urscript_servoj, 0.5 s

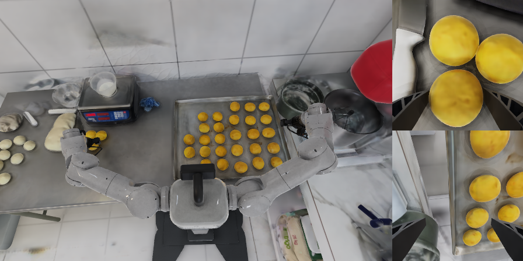R joints -123 37 76 -68 -68 -38 -39, 451 -544 134, 34 14 -93, -1 99 15, 89. L joints 151 25 -99 -51 -118 37 -20, 415 669 19, 32 11 -94, 32 -95 0, 82. Camera -164 -6 1200, 49 1 -87, -3 -100 -2
servoj([-2.1450, 0.6480, 1.3272, -1.1817, -1.1938, -0.6561, -0.6806]) # right
rq_move(2) # right
servoj([2.6405, 0.4394, -1.7275, -0.8927, -2.0608, 0.6485, -0.3498]) # left
rq_move(23) # left

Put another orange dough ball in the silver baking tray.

rq_move(1) # right
rq_move(66) # left
